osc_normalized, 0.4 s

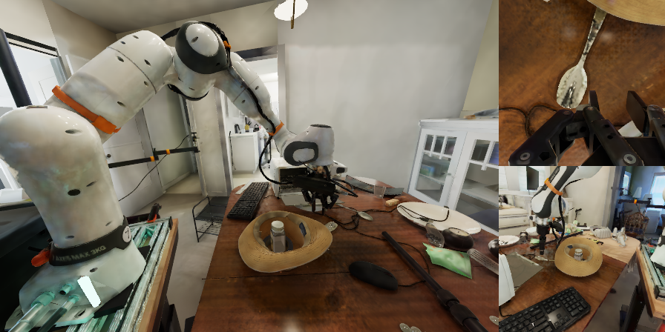R 667 113 81, 9 7 -99, -52 86 2, 37. Camera 268 -383 458, 23 93 -27, 96 -26 -8

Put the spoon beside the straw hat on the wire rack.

[-0.063, -0.115, -0.085, -0.043, 0.085, -0.108, 0.16]
